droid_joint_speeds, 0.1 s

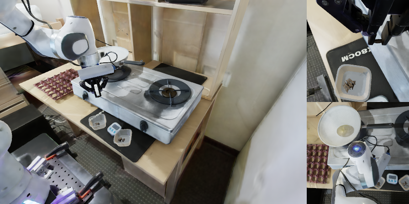R joints 32 -2 -17 -144 0 141 -50, 434 118 150, -4 -1 -100, 90 -43 -3, 17. Camera 101 -466 624, 61 44 -65, 58 -81 -1

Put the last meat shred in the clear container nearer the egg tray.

[-0.05, 0.12, -0.04, -0.35, -0.01, 0.50, -0.08, 0.82]
